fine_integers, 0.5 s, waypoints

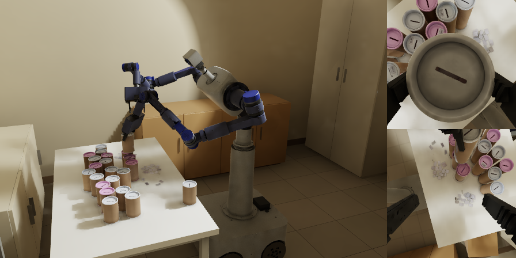R 636 -175 323, 11 40 -91, 97 -25 1, 82. L 730 -5 222, 32 -28 -91, -66 -76 1, 71. Base. Camera 990 1879 949, -31 -89 -34, -94 34 0
63610,-17492,32283,-22466,-17364,-5010,8154,72956,-510,22154,27374,-10205,6056,7094,0,0,0

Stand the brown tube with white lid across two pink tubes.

63596,-17509,32285,-22462,-17366,-5010,8200,73120,-1624,20341,27378,-10196,6108,5757,0,0,0
